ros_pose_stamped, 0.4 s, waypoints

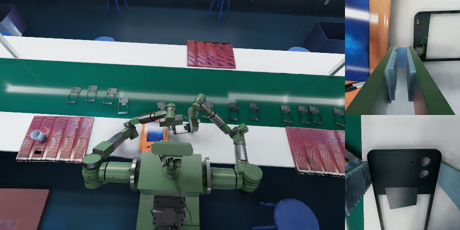R 424 -134 14, 0 0 -100, -98 -18 0, 74. L 384 17 54, -1 0 -100, 16 -99 0, 10. Camera -193 2 1247, 50 1 -87, 5 -100 2
right_pose: {position: {x: 0.4238, y: -0.1338, z: 0.0138}, orientation: {x: 0.769, y: -0.639, z: -0.001, w: 0.002}}
right_gripper: {position: 0.0740}
left_pose: {position: {x: 0.3836, y: 0.0166, z: 0.0542}, orientation: {x: 0.997, y: 0.080, z: -0.003, w: 0.001}}
left_gripper: {position: 0.0096}

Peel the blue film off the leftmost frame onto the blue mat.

right_pose: {position: {x: 0.4238, y: -0.1340, z: 0.0136}, orientation: {x: 0.765, y: -0.644, z: 0.000, w: 0.005}}
right_gripper: {position: 0.0575}
left_pose: {position: {x: 0.3890, y: 0.0281, z: 0.0526}, orientation: {x: 0.995, y: 0.095, z: -0.002, w: 0.000}}
left_gripper: {position: 0.0059}
